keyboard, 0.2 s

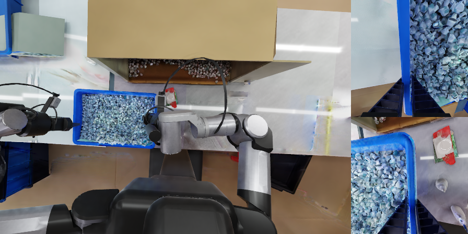R -97 781 -24, -29 94 19, 95 31 -7, 16. L -459 781 -55, 26 96 -2, 96 -27 -7, 15. Camera 936, 0 100 -3, 100 0 0

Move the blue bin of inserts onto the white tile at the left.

R> a9 f7 w1 x16 L> a9 f6 w1 x15
